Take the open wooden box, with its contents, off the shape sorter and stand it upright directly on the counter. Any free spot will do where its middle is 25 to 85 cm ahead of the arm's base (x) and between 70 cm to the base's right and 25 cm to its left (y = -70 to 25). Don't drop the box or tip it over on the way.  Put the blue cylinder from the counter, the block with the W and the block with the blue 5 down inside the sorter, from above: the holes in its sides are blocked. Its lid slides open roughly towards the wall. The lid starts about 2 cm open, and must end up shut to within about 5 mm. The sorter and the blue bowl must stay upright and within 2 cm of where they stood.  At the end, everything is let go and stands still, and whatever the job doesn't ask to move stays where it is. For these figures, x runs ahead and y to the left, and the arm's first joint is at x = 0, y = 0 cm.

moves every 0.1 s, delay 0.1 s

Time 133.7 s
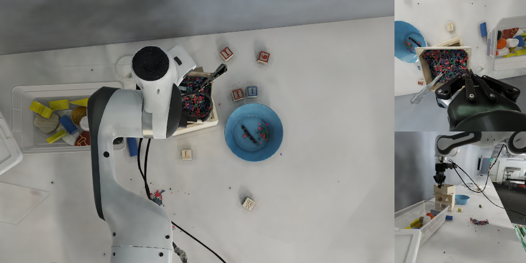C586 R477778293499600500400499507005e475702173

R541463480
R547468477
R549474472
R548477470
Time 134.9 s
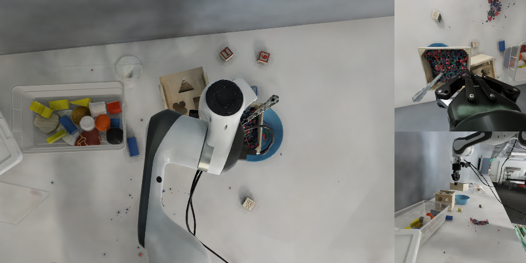C586 R511775272498600497400498509005e483692159

R548477477504498498495
R548476477503498498495
R549476476503498498495
R549476477503498497495
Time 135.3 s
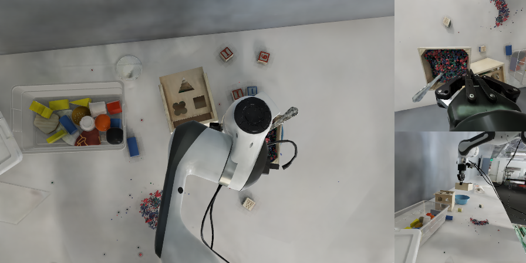C586 R523775265498600497400498509005e485690155

R549476478503498497495
R549476478503498497495
R550476478503498497495
R551476478503498497495
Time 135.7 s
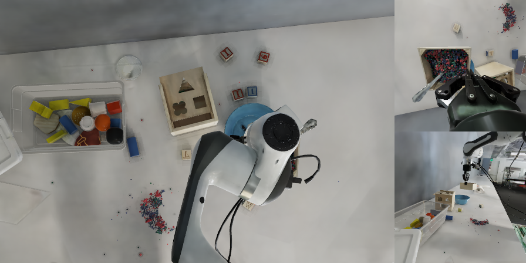C586 R536775256497600497400497509005e488688151

R551477478503498497495
R551478478503497497495
R550480479503497497495
R548486480503498497495
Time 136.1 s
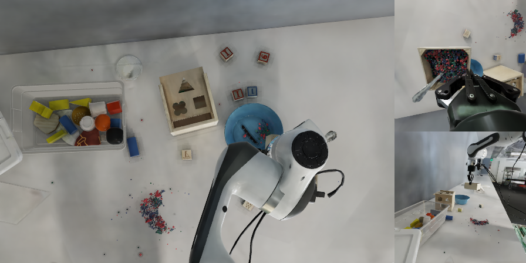C586 R548775249497600497400497509005e490688150

R547492482503498497495
R544496483503498497495
R539505487503498497495
R535513491503498497495
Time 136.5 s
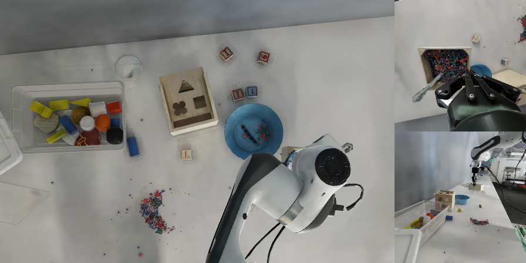C586 R560780241497600497400498509005e492688149

R532518495503498497495
R526524501503498498495
R522526505503498498495
R520527507503498498495
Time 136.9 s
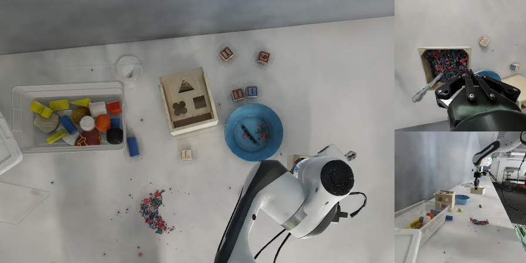C586 R564791237498600497400498509005e494689150

R518527509503498498495
R517524510503499498495
R517519511503499498495
R517512512504498498495
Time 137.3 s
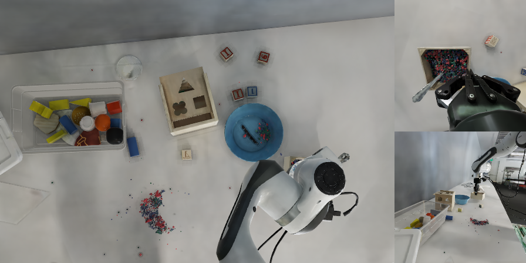C586 R564807236498600497400498509005e495691155

R516500513504498498495
R516496513504498498495
R516493514504498498495
R515495513503498498495
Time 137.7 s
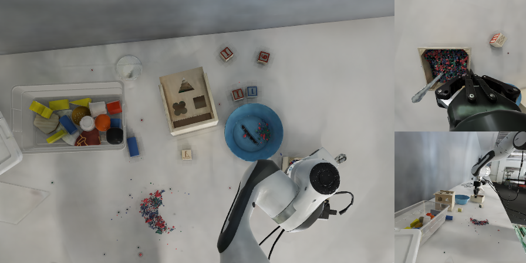C586 R565812236499600497400499509005e496693157

R514497512503498499495
R514499512503498499495
R515500512503498499495
R515499512502498499495
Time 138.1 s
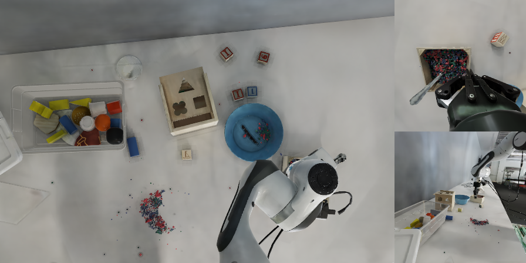C586 R565814236499600498400499508005e496693158

R516500511502498499496
R516502511502498499496
R516502511502498499526
R516502511502498499526
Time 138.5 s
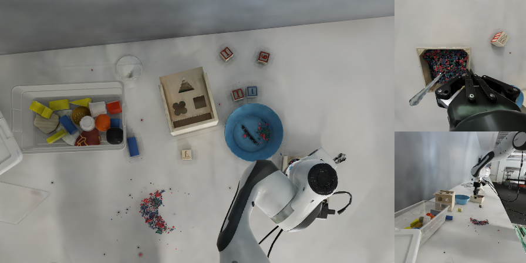C586 R565814236499600498400499508006e496693158

R516502511502498499524
R515499511502499499514
R513494511
R509491510
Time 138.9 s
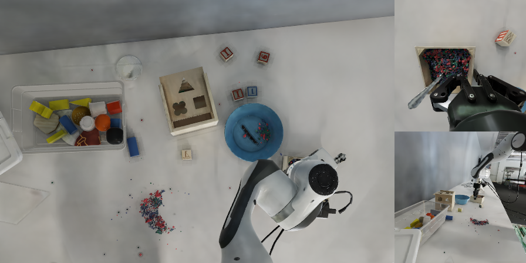C586 R567816237499600499400499508031e497694159

R505493508
R501495504
R500498501
R499499498
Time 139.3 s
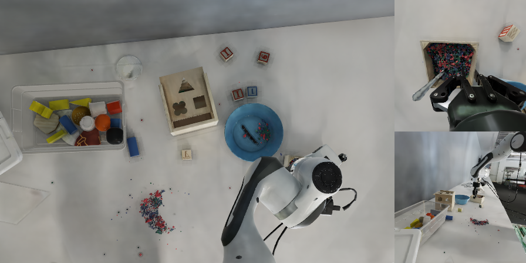C586 R569814240500600501400500507031e498695160

R499500497
R499500497
R499500498
R499500498
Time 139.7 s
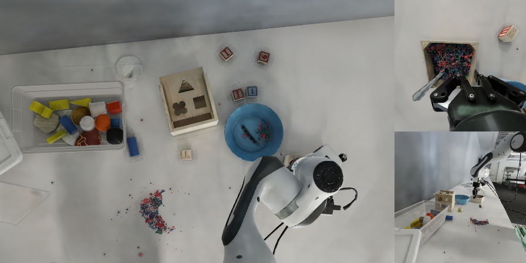C586 R569814240500600500400500507031e498695160

hold
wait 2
R499484499
R499467499
R493450503500503500500
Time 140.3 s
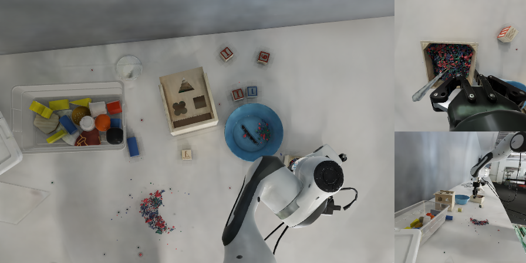C586 R569813240499600500400499507031e497694159

R488437505500506500500
R473438513500513500509
R460444520500520500509
R451453525499524500513
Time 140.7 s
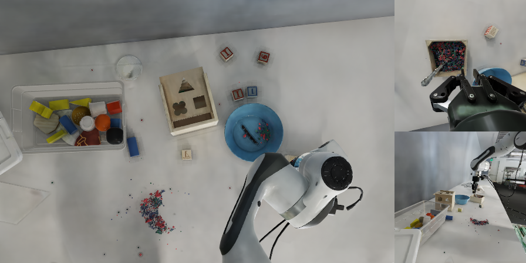C586 R565798244496600501401496515036e496692156

R448459527499526501506
R453468524499524500511
R459474522499523500506
R465479518499520500505
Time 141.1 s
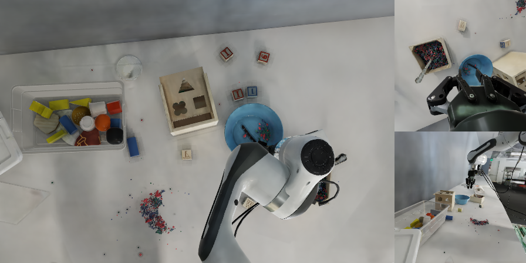C586 R549786253494600503408494538050e491690153

R466483518499520500506
R464486519500520501507
R465488518500519501505
R462491520501519501506
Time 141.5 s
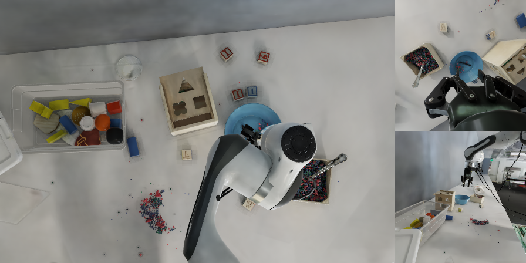C586 R539781260494600504417493555058e489689154

R460493522501520501506
R461495522502519501505
R461499524502519501507
R462503526503519501507
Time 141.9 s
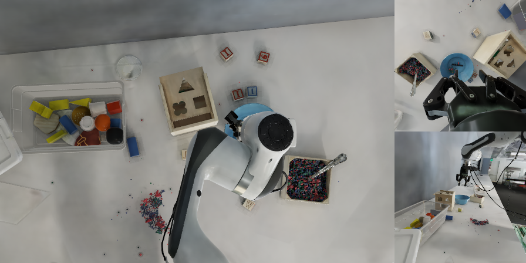C586 R527780266493600505428492569065e486689154

R463506527503519501505
R463510529503520500506
R463512531503520500506
R463513532503520500505
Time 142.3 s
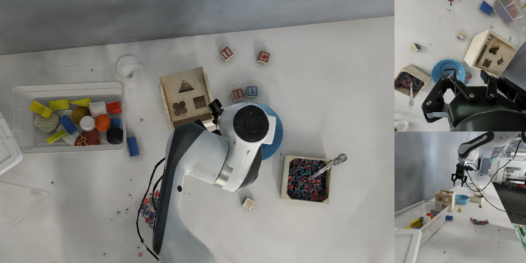C586 R515780273492599508441489580075e483690156

R463513532503520500506
R465513531503519500506
R469511529503517500507
R475509525503515499500
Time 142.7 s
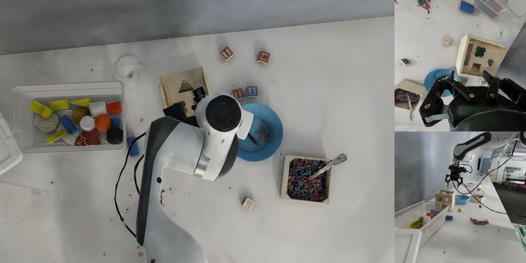C586 R503784280493599510457488589083e481692159

R480507522503513499500
R484506519503511499500
R487505516503509499500
R489505514503507499500
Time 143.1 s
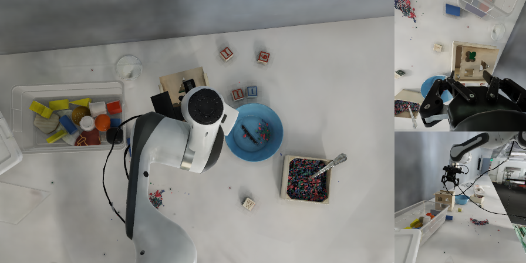C586 R497786285494599512467487593084e478693162

R491504513503506499500
R491504512502506499500
R491504512502506499500
R490504512502506499500
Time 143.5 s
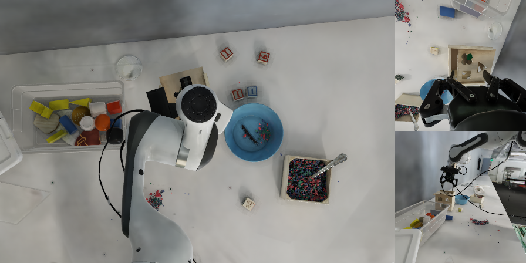C586 R494787287495599513471486595084e477694163

R492504511502505499500
R495503510502504499500
R497502508502503499500
R498502507502502499500
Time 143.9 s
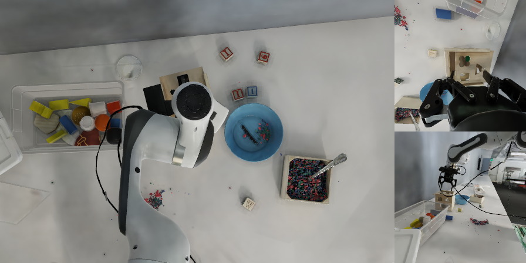C586 R492787288495599513474486596084e477694164

R498502507502502499500
R498502506502502499500
R498502505
R499501503
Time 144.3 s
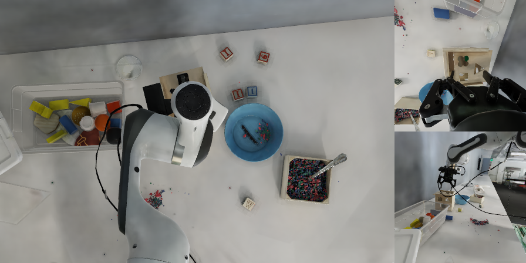C586 R492787289495599514475485596084e477695164

hold
hold
hold
R502499499
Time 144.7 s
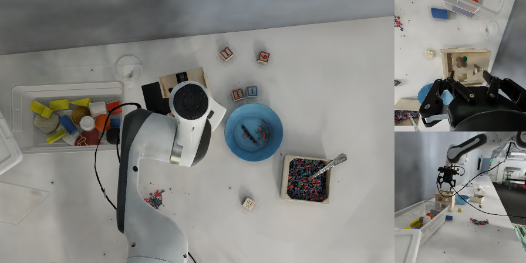C586 R492788290496599515476485596084e476695164

R502500499
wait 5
R501505497
R502511495
R502516494
R502520493
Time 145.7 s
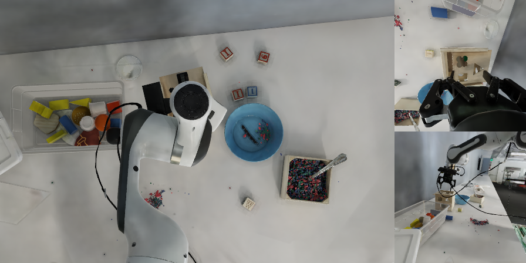C586 R492788290496599515476485596084e476695165

R501520493
R501518493
R500515494
R499513495
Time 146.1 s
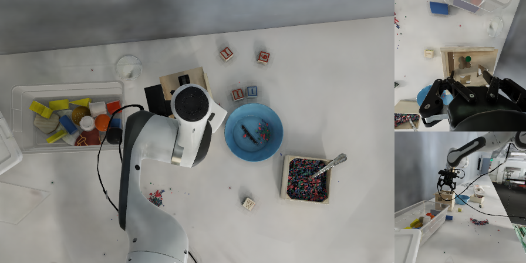C586 R493793289497599514476485596084e476696166

R498511497502499501500
R497509499503499501500
R495507506503499502500
R492505513503499503500
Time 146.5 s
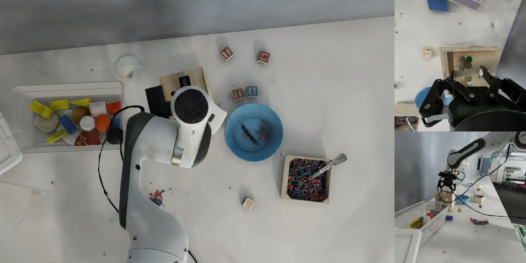C586 R493796290498599516476484596084e476696166

R489503526504499503500
R486502537504499503500
R487502535503499503500
R487502536503499503500
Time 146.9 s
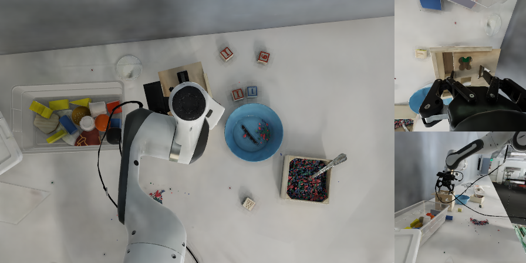C586 R491796296498598519476481595084e475699169

R488502533502499504500
R489502530502500504500
R491502523501500504500
R492502519500500504500
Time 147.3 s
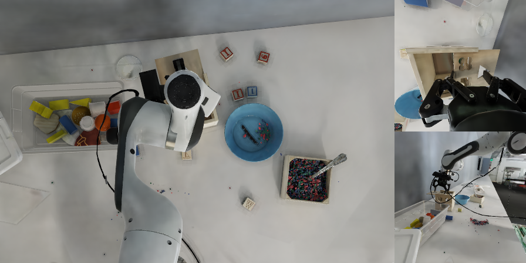C586 R489796304498597522475478594084e474702174

R493501516500500504500
R493500514500500504500
R494500513500500505500
R495500509500501505500
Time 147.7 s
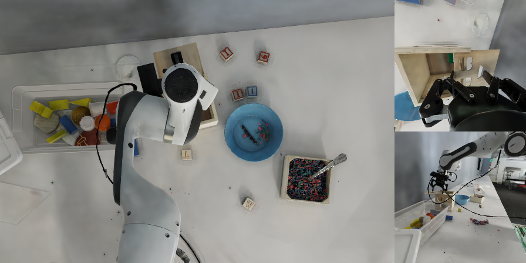C586 R488796308498597524475476594084e474705177

R495500509499501505500
R495501509499500504500
R494501509499500504500
R495501507498500504500
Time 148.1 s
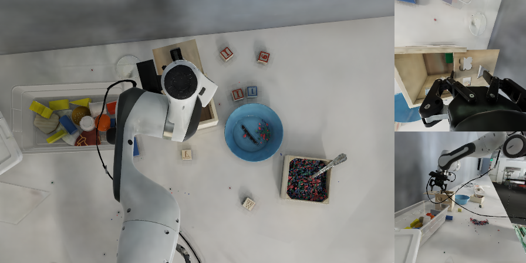C586 R488796310498597525475476594084e474707178

R496501505498501505500
R496501503498501505500
R496501502499501505500
R496501501499501504500
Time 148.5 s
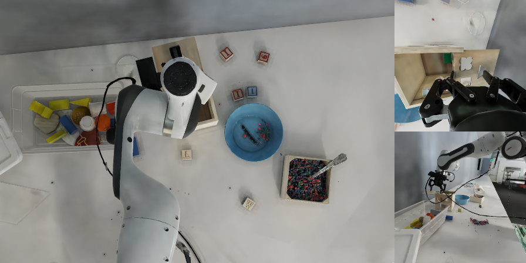C586 R487796312498597524475476594084e474708179

R496500500499501504500
R497500500499500504500
hold
hold
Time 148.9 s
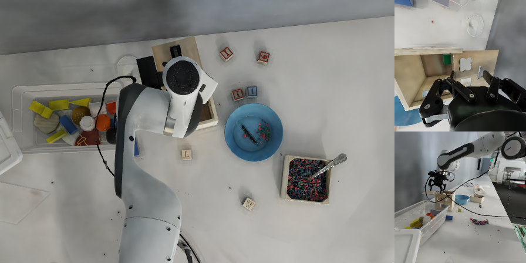C586 R487796312494597524477476594084e475708180

hold
hold
hold
hold
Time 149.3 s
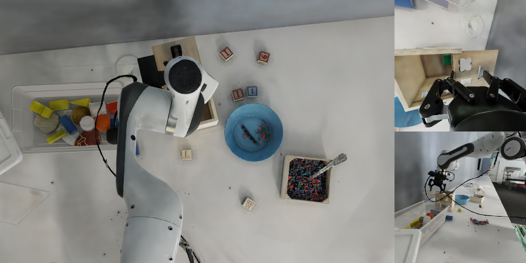C586 R486796312494597524477476594084e475709180

hold
hold
hold
R503490490
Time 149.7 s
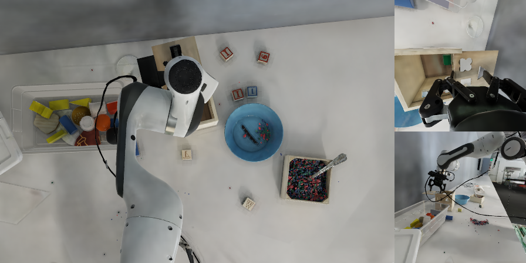C586 R486796312494597524476476594084e475708179

R506480480
R506467476499499499500
R507457473498497499500
R511452463496493499500
R517452456495489498500
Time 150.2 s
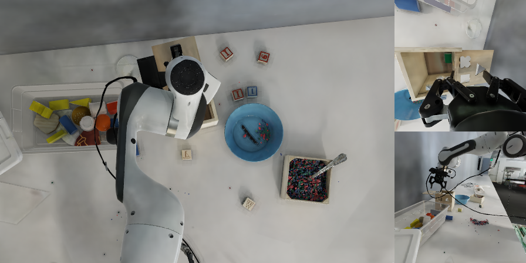C586 R487789310492597523474476593084e476705177

R524466449495489497500
R528481444496490496500
R529494440496491496500
R521501449497494497500
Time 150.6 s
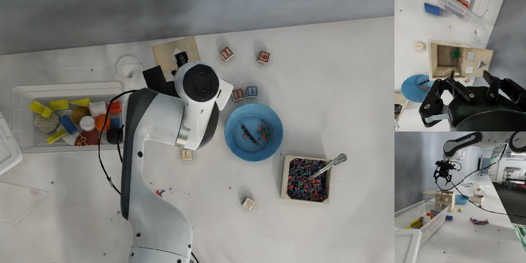C586 R494777299491598519463479590084e478698169

R519503448497494497495
R520503446497493497495
R523503443497492497500
R520501451498494497500
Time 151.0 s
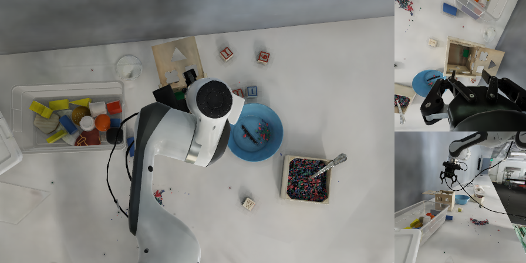C586 R499778289491598516457482588079e480694163

R520502450498494497500
R521504448498493497500
R523506444498492496500
R519505452499494497500
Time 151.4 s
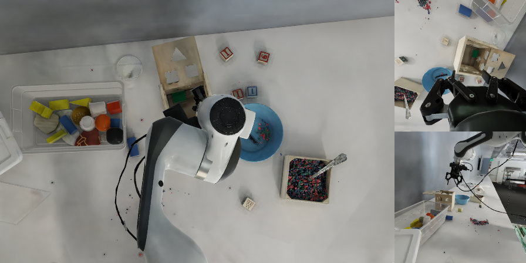C586 R505779279491599512451485586079e481690156

R519506452499493497494
R520507451499493496494
R523510448499492496495
R518508456500494496500
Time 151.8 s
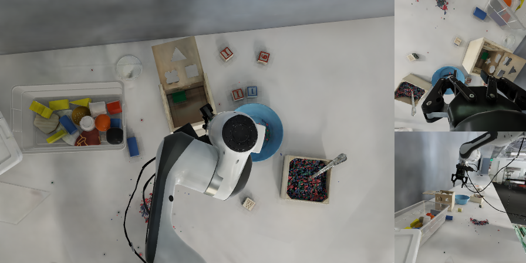C586 R511781268491599509444488582073e483687150

R518510456500493496500
R519512454501492496500
R521515450500492496500
R518512458501494496500
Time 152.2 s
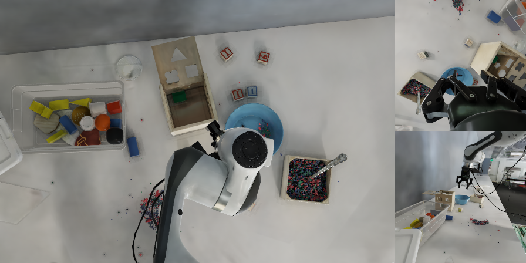C586 R516784257492599506438490578073e484685145

R518514458501493496495
R517515457501492496495
R519519453500491496500
R516515460501493496500
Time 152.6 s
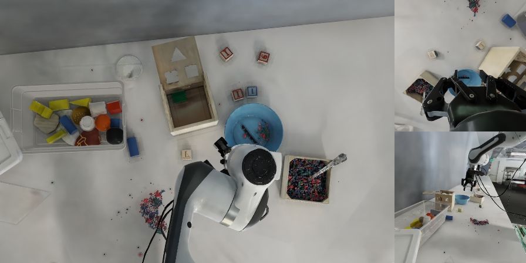C586 R523789246493600503432493573068e485683139

R516517460501493496500
R516518459501493496500
R518522456501492496500
R514517463501493496500
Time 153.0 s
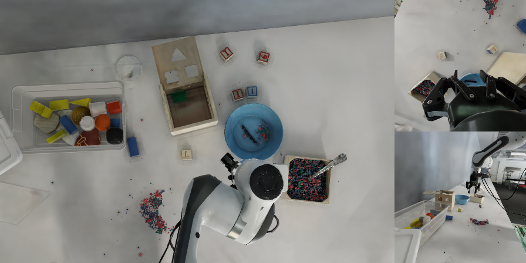C586 R527794238494600501428495569068e486683136

R514519462502493496494
R513519463502492496494
R513520463502492496500
R512518465501493496500
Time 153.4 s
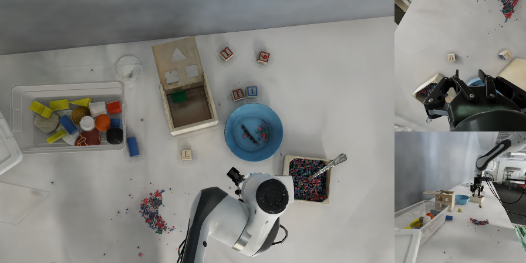C586 R532800229496600500423497564061e487682133

R507512473502495497500
R505509477502496497500
R504507480502496497500
R504507480502496497500
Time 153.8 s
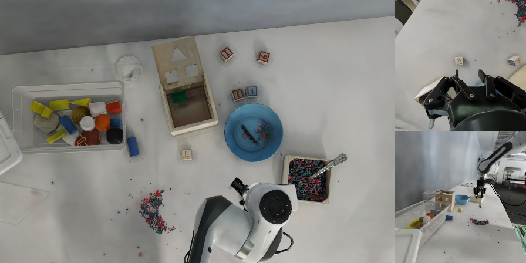C586 R536805223497600498421498561061e487682132

R504506482502496497500
R504505483503496497500
R503505484503497497500
R503504484503497497500
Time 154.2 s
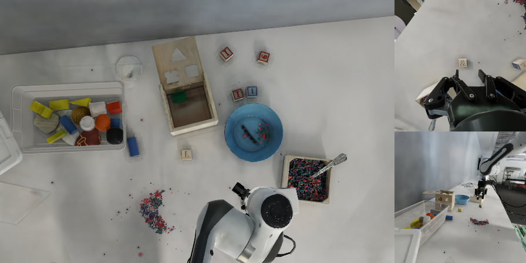C586 R537807220497600498419499559061e488682131

R502504484502497497500
R501503486502497498500
R500501488503498498500
R499500490503498498500
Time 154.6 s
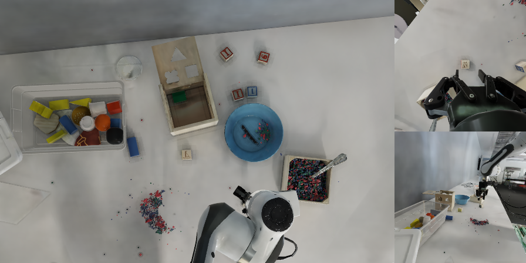C586 R538808218498600497418500557061e488682131

R499499491503499498500
R498499492503499498500
R499499492503499498500
R498499492
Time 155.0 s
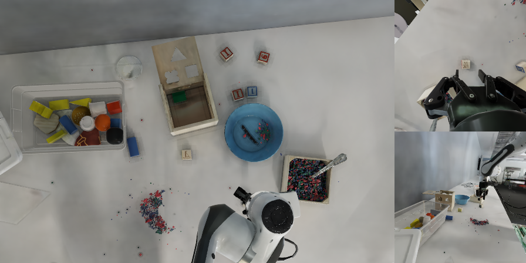C586 R539809217499600498418500557061e488682130

R497499494
R498499497
hold
hold
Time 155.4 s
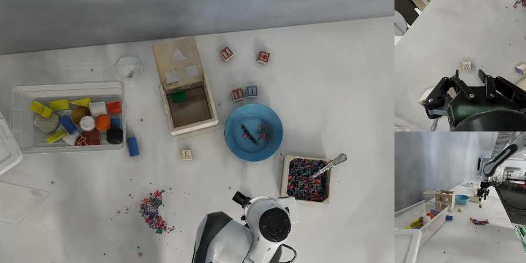C586 R538808215499600501417499556061e487681126

R501501502
R501502502
R501502502
R501502502
R501502502
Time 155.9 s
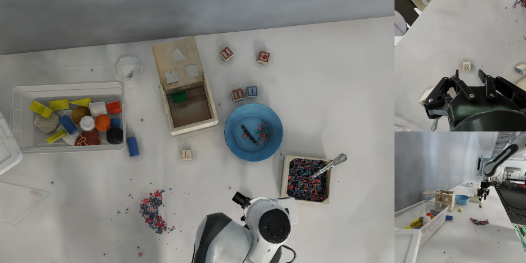C586 R538808215499600501417499556061e487681126

R501502502
R501502502
R501502502
R502501501
R502500501
